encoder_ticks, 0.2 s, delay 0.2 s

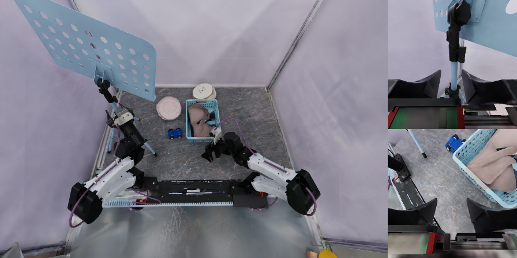R joints 42 58 24 -1 -19 5, 176 -65 100, 36 77 -53, 80 -55 -26, 84. L joints -26 43 22 74 -57 48, 233 363 374, 67 60 43, 67 -74 0, 56. Camera -192 12 971, 50 0 -87, 4 -100 2
2523,2706,2324,2042,1829,2106,84,1748,2536,2301,2884,1400,2596,56

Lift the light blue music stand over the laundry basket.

2523,2706,2324,2042,1829,2106,84,1804,2587,2335,2859,1425,2535,40
